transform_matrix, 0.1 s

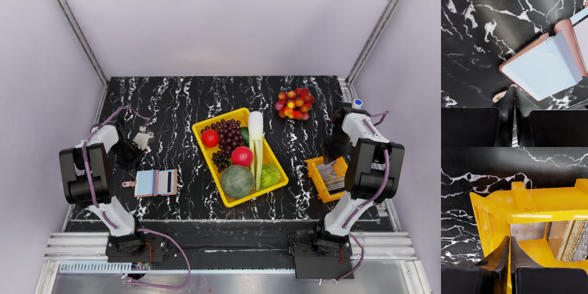R 289 -376 61, -6 -25 -97, -96 -25 12, 0. L 255 351 35, 1 -19 -98, -52 -84 15, 0. Camera -172 14 963, 50 1 -86, 0 -100 -1
right matrix: 0.272 -0.961 -0.055 0.289 -0.934 -0.250 -0.255 -0.376 0.231 0.121 -0.965 0.061; gripper: 0.000
left matrix: 0.856 -0.516 0.015 0.255 -0.505 -0.843 -0.186 0.351 0.109 0.152 -0.982 0.035; gripper: 0.000

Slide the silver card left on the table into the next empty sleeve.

right matrix: 0.278 -0.959 -0.058 0.293 -0.933 -0.255 -0.255 -0.374 0.229 0.125 -0.965 0.070
left matrix: 0.856 -0.516 0.016 0.255 -0.505 -0.843 -0.185 0.351 0.109 0.151 -0.983 0.035
